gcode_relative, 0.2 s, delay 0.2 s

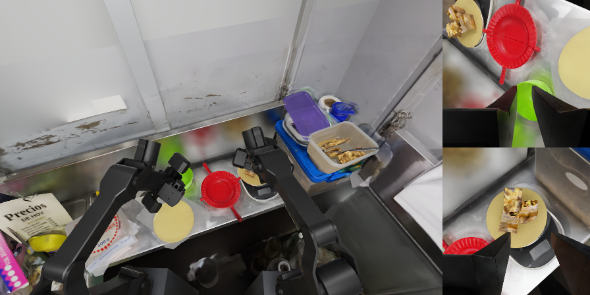R 368 -163 189, 55 -16 -82, -33 -94 -3, 42. L 285 117 197, 38 -37 -85, -62 57 -53, 15. Camera -44 -46 814, 62 4 -79, 3 -100 -3

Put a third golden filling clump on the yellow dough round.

T1 G91 G1 X1.1 Y-0.6 Z-0.2 A0.0 B0.0 C0.0 S42.0
T2 G91 G1 X0.0 Y0.0 Z0.0 A0.0 B0.0 C0.0 S16.9
